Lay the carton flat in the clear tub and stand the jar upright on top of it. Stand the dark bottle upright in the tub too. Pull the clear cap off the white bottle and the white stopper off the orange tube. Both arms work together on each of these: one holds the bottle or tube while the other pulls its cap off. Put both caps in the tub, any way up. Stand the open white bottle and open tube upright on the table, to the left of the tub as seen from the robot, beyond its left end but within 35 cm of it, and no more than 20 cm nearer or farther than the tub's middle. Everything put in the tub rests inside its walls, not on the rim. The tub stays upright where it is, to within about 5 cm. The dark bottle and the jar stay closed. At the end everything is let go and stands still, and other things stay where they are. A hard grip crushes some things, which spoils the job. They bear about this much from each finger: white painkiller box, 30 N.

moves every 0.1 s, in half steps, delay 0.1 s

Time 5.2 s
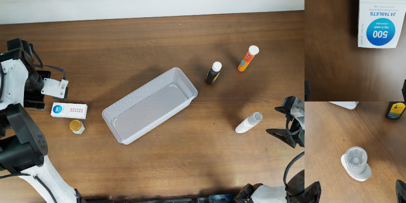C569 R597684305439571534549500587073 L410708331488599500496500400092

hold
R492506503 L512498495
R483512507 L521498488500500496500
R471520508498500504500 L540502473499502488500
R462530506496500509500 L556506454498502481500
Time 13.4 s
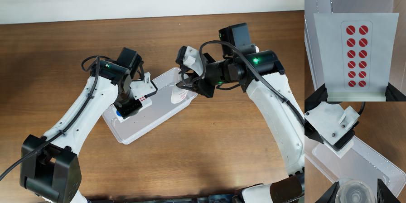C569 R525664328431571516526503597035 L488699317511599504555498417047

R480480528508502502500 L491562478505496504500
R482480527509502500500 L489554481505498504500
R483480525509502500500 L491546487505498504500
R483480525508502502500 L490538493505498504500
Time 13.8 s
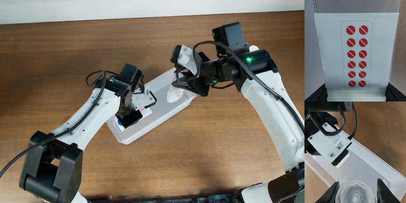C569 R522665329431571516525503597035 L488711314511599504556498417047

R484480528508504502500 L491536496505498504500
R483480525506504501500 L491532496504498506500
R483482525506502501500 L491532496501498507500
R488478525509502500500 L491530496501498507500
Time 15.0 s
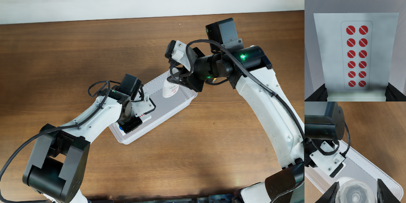C569 R519663332431570519527500596035 L488721313512599507556499417047

L493514496499500506500
L492510498501500507500
L492510498501500507500
L492510498501500507500
L492510498501500507500
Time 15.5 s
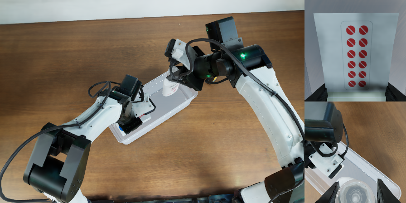C569 R519663333431570519527500596035 L487722313511599507556499417047

L495508497
L496504498
hold
hold
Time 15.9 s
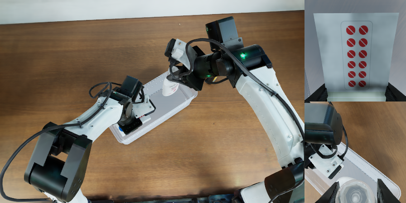C569 R519663333431570519527500596035 L487723313510599507556500417047

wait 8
L498502499499498502517
L498502499500498500517
L500500500498498499509
hold
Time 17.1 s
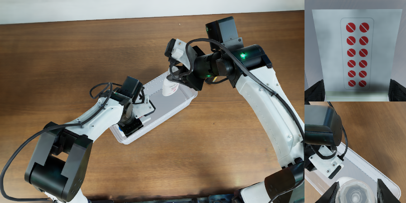C569 R519663333431570519527500596035 L487723313508599507557501418063

hold
L501496503
L501484503
L500470504
L503444508
L506418519509500495500
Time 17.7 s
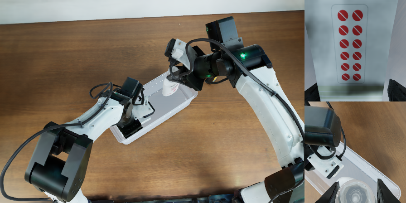C569 R519663333431570519527500596035 L485723309506600501557498418063

L511398528519500485500
L514388531528500474500
L514394525534500463500
L511406519533500456500
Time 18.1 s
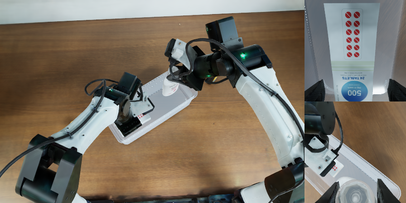C569 R519663333431570519527500596035 L486709312513599511558501418063

L509422504530502452506
L509432495527504453506
L512432493527506453505
L517428493528506451500
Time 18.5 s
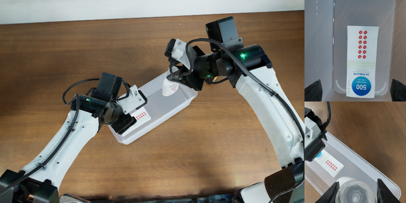C569 R519663333431570519527500596035 L486699314533590528560503420070

L532438498529506450500
L546448502529506450500
L555466500526506451500
L555476500522504451500
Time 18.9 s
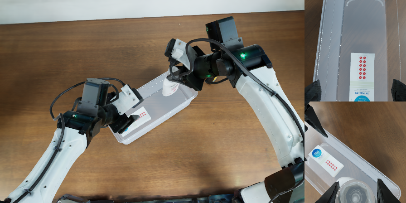C569 R519663333431570519527500596035 L491692317553572544560505420071

L556478499521504452500
L557476497518504453500
L557470497518504453500
L555470496516506454500
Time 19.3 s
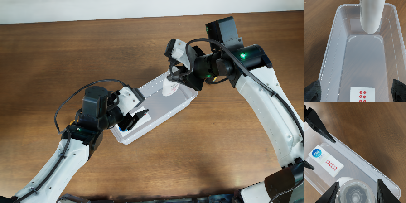C569 R519663333431570519527500596035 L499687322567547557562507422071

L546472496513506455500
L540476495511506459500
L531470495510506462500
L527468495508506466500
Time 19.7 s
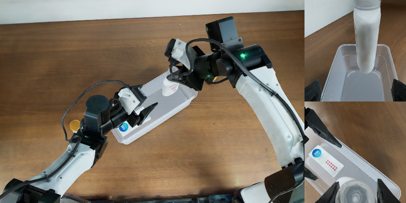C569 R519663333431570519527500596035 L505680325575521563563505423071

L521474494500506478500
L519482494495506488500
L514486494496506494500
L511482496502504496500
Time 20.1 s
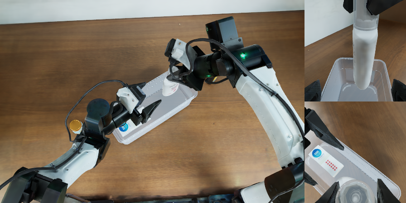C569 R519663333431570519527500596035 L507678325577515562563499423071

L508480497504504495500
L508480497505504498500
L507480499505504498500
L507480499505504498500
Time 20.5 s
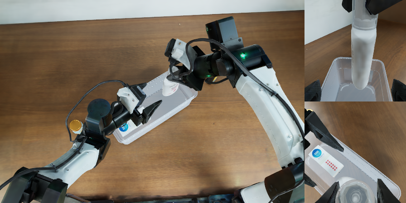C569 R519663333431570519527500596035 L507678325577515562563498422071

L507480499505504498500
L505480498505504498500
L504482500505504498500
L503484499
L500488500
L500492500
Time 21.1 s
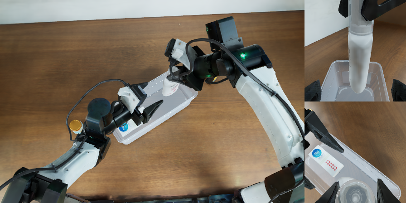C569 R519663333431570519527500596035 L508676324578513561561499421071

hold
hold
hold
L510502507
L520504514
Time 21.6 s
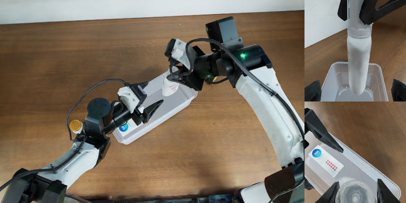C569 R519663333431570519527500596035 L508675324579513561561499421071

L531508522
L535522528497496501500
L532528529495494502500
L527528531495492502500
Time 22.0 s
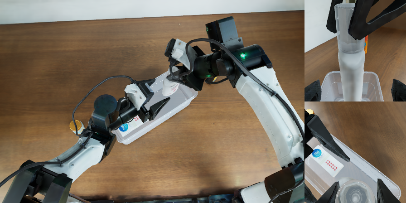C569 R519663333431570519527500596035 L515674326581511558558501419071

L521522530495490502500
L517522528495490502500
L512522526493492501500
L511526523493492501500
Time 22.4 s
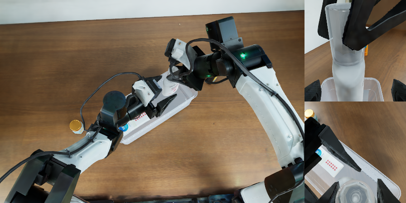C569 R519663333431570519527500596035 L519674330580511559559501419071

L508526520493492501500
L509524518493492501500
L508522520495492502500
L508522520495494502500
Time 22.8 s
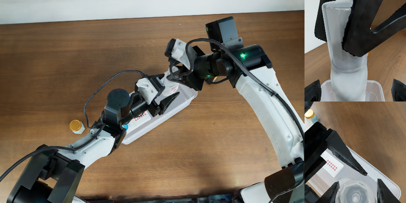C569 R519663333431570519527500596035 L521675331580511559559501420071

L508526520493494501500
L506528519493494501500
L505526513493494501473
L501524512495494502473
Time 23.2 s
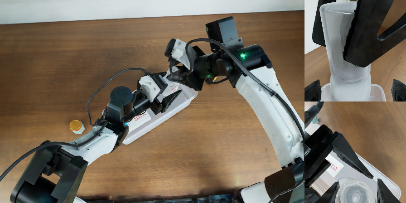C569 R519663333431570519527500596035 L522675333580511559559501419057

L500522509496494500488
L499522511495494502500
L500526509493494501500
L498526508493494501500
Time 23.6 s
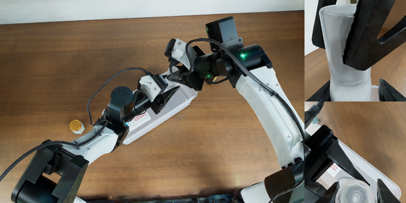C569 R519663333431570519527500596035 L523675333580511559560501420045

L498522508493494501460
L497512505497496501460
L499506502497498501468
L500506500497500501468
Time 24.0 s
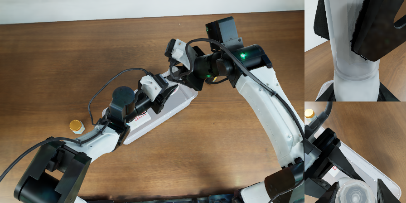C569 R519663333432570519527500596035 L522677334579512561561500421033

L500506500498500499468
L500506500
L498506499
L498504499
L498504499
L498504499
L498504499
L498504499
L498504499
L498504499
L498504499
L498504499
L498504499
L498504499
R499480497503498499490 L501504498
R499460497 L501504498
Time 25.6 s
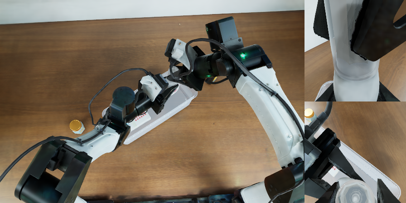C569 R519663333432571519527500596035 L523677334579512561561499421033

R498444499506500496490 L498504499
R497432501508500497490 L498506499
R497428501509502500490 L496512500501498507490
R496428500512502503490 L494518499500498509490
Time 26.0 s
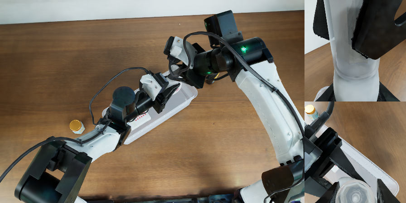C569 R519659333436575517526500597034 L524674334580508560560497420033

R496432500511502505490 L495528497499498511490
R496434500511502505490 L495534497497498512490
R496434500512508508490 L493540496497498512490
R496434500511514510490 L493544496497498512490
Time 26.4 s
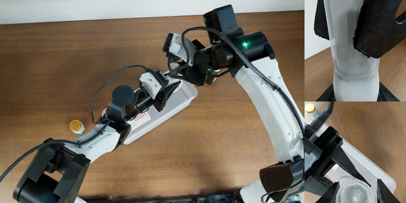C569 R520657333437576517526499597034 L524672334580506560560498420033

R497402501513528509490 L494546495494498513490
R498368499516538508490 L494546495496500513490
R499372497517534511490 L495548493496500513490
R499388497517524515490 L494562490492500516490
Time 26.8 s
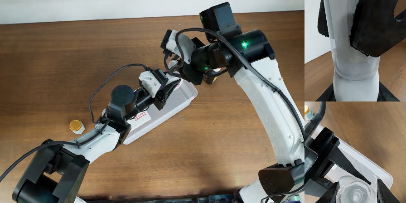C569 R519652333443579524536497593034 L524667335579502562562499421033

R502406496516516517490 L495580488487500518490
R502408496518512518490 L495580487487502518490
R500408496518508518490 L495580487487502518490
R500408496519508516490 L495580487487502518490
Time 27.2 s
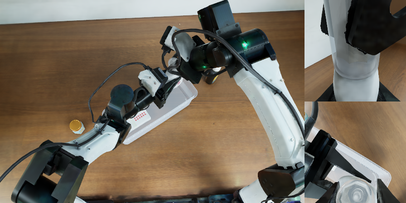C569 R519652333444579525540499591034 L523667335579501562562499421033

R501412494519504516490 L496584485486502520490
R499424493520502514490 L496594485483502521490
R503452490514498507490 L497586483483504516490
R508546497489500490490 L503508490503506504490
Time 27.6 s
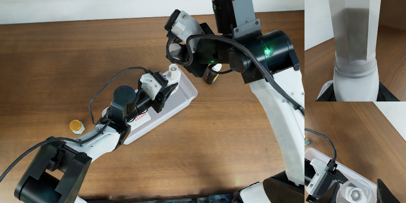C569 R519625329432561542543486589034 L522684334576519562564495423033

R502620528470502479490 L505456498515506496490
R498630535469504476490 L507456499513504495490
R501598525478502480490 L505458498513504495490
R505554516489502486490 L504464502509502495490
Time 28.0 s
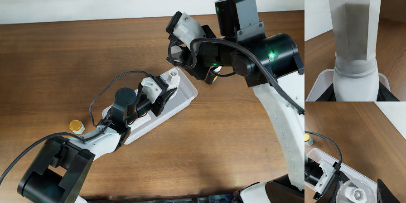C569 R518637332437570534542494590034 L522682334578516561562498422032

R505522507497502492490 L502474501506502496490
R503508504 L503484504
R501504503 L503488504
R501504503 L502490505
